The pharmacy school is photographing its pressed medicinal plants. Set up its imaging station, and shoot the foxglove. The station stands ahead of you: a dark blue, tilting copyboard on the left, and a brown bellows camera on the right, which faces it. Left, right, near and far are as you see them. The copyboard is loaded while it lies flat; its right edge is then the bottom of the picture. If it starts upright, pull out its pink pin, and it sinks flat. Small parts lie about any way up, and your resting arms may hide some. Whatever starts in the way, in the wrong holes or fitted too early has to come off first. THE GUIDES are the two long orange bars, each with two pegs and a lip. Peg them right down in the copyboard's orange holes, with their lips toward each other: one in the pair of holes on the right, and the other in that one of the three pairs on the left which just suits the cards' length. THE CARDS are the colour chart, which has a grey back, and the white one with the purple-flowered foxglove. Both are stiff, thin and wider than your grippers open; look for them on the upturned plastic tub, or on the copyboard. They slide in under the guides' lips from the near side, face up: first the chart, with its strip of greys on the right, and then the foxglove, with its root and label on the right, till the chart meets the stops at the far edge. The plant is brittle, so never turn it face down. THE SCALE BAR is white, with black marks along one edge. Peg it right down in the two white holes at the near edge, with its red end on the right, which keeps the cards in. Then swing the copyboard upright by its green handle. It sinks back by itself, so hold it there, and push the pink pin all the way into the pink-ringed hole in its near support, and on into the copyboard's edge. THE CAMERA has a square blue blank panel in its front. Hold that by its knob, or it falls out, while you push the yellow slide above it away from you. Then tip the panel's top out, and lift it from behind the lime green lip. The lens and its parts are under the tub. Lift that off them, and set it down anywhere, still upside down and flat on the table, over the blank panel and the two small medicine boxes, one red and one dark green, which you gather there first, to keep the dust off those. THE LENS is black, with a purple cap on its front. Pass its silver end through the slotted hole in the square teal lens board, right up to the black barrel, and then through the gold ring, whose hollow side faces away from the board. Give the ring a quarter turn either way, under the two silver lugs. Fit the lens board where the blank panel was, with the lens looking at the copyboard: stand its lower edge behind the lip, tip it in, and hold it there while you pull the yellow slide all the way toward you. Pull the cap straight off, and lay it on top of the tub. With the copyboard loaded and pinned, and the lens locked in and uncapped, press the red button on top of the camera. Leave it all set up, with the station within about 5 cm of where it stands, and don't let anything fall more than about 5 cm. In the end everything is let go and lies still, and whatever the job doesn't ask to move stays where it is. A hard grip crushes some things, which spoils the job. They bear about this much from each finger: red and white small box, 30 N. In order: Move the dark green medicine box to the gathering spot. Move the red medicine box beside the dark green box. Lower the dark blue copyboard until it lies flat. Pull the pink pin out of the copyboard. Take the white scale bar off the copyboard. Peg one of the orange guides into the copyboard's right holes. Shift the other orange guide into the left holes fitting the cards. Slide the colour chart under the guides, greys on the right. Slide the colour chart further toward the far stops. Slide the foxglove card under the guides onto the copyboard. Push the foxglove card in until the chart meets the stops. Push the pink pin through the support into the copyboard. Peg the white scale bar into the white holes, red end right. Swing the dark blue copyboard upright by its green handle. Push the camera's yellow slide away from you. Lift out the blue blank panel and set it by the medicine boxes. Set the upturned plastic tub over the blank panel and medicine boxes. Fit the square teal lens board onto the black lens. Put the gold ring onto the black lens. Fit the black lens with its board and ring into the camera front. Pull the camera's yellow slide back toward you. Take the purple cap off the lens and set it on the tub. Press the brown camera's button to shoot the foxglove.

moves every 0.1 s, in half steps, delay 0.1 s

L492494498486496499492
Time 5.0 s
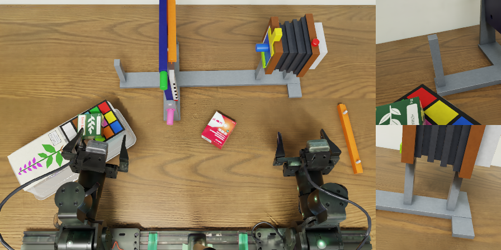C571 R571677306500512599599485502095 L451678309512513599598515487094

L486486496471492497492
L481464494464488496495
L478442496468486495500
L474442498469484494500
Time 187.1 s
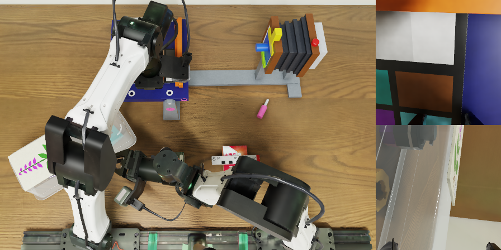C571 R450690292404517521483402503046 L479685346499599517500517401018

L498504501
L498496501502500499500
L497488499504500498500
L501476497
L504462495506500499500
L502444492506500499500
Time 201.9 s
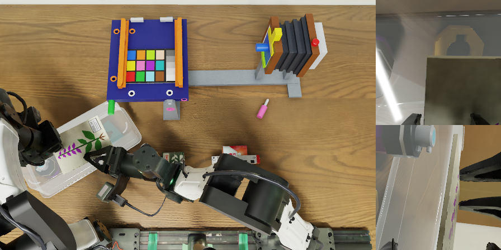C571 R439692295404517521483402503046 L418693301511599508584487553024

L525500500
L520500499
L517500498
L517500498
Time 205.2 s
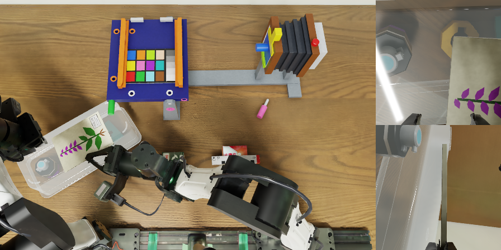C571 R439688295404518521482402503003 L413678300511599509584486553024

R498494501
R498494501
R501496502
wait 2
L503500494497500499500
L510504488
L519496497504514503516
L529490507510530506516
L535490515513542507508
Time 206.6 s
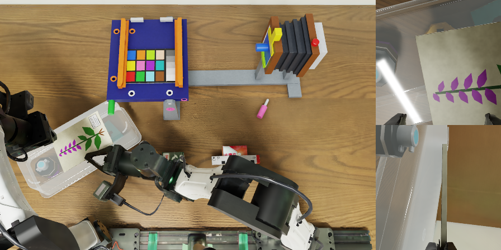C571 R439687295404517521483402503003 L419674302509598515595487530039

L538486532518554508500
R504470498 L534484530518550508500
R506440494 L532484526517546507500
R508422494501502502498 L528486523514540506500
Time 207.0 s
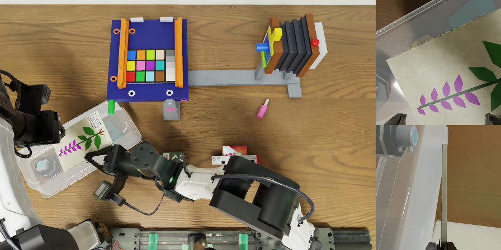C571 R439685295404518520482402503003 L424672306510598520599489505039

R531438504501514506498 L528484526514540506500
R557468513502524508498 L530482527517540507500
R567504514499528503498 L528484526517536507500
R577532520497530499498 L529482525517538507500
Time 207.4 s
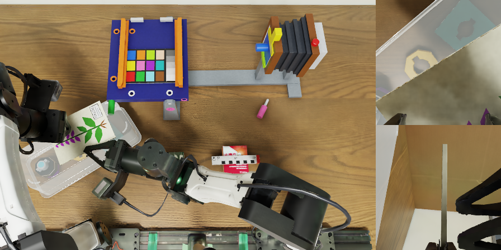C571 R445671295404510527489401501003 L428670308511597524599492486039

R583538524498534501498 L531484524514540506500
R576536523497532499498 L531484524514536506500
R577542525496534500498 L531484524516538505500
R582542526497534504498 L531482524516538505500
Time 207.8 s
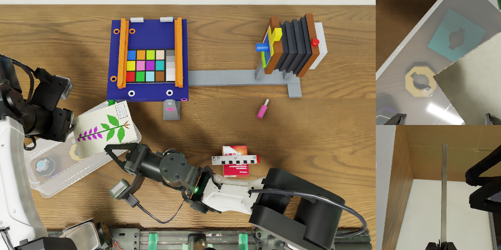C571 R456673297409506541494400500003 L431668311513595527595496470039

R579546526496532502498 L528482523516536505500
R582554531496534500498 L531482524516538505500
R586554538498536501498 L534482525517540507500
R584562539496536497498 L533482523516538505500
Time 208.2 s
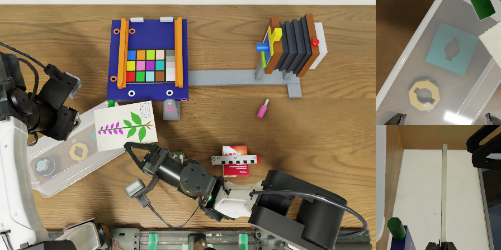C571 R467673299416497554502400498003 L435666313515594530589500454039

R559572555493526490498 L536480526517542507500
R537568569491518487498 L537478528520546508500
R520552555492510489498 L544478531520552508500
R505538527494502492498 L543478529520552508500
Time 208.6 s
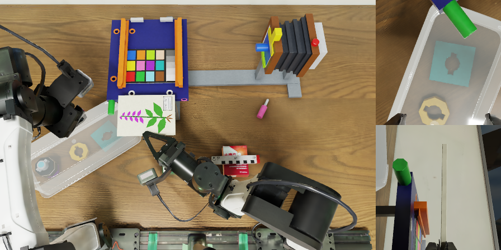C571 R477677307424496565502400497003 L439663316518592534578507438039

R493532508494498494498 L546480530520554508500
R494536506494498494498 L544484531520554508500
R495534507494498494498 L546486532519556506500
R497534506494498494498 L546488532517556507500
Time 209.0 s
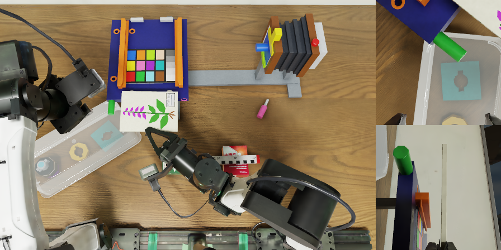C571 R477678309425497566502400498003 L444659319523589538560518422039

R498524505495498496498 L546488532517556507500
R497514504 L546488532517556507500
R498506501 L549490533517556507500
R500504500 L549492533517554507500
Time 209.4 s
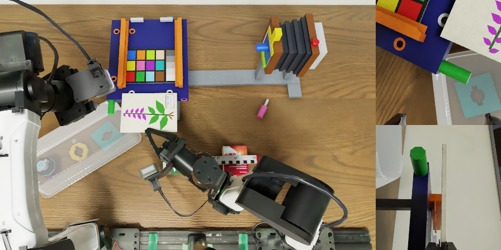C571 R477681310424500565500400500003 L450656323529587540537528411039

R500504500 L540498524512542505500
R500504500 L532512522508528502500
L527522522503516501500
L526530518499510498500
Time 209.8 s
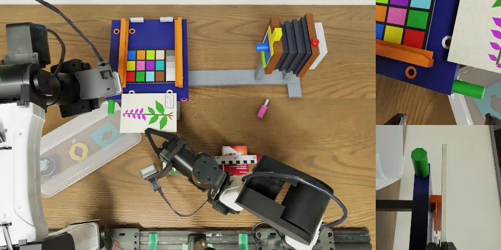C571 R477681310424500565500400500003 L454654326533585541520536409039

L523538513494508497500
L521542509492506498500
L523542508492506498500
L523544508492506498500
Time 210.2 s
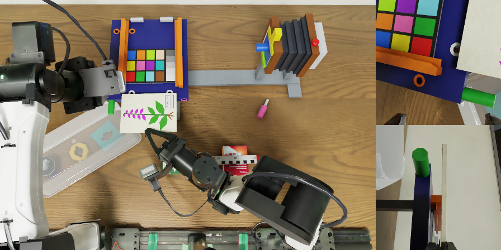C571 R477681310424500565500400500003 L455655328534584542517538409039

L520542508492504498500
L516538505489504497500
L514532501489502497500
L513530502490502498500
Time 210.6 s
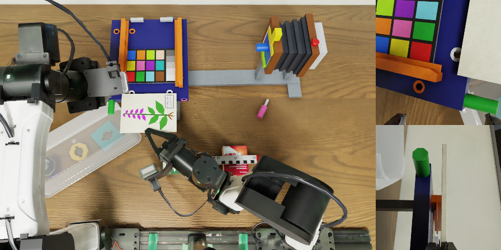C571 R477681310424500565500400500003 L457657329535584542516539409040

L514528501492502498500
L514528501492502498500
L510524502492502498500
L505514502
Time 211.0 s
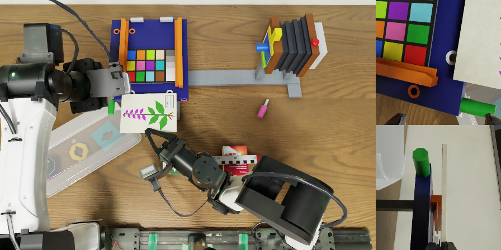C571 R477681310424500565500400500003 L458659329535585539515536408040

L504506500
L504502498
hold
hold
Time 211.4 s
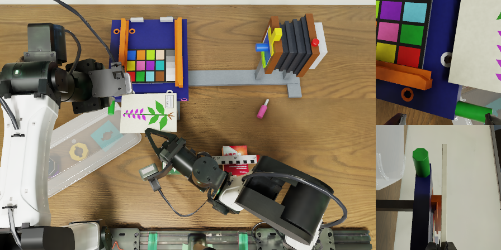C571 R477681310424500565500400500003 L458661329536586537515534407040

hold
hold
R502504508497500499498
R502508512
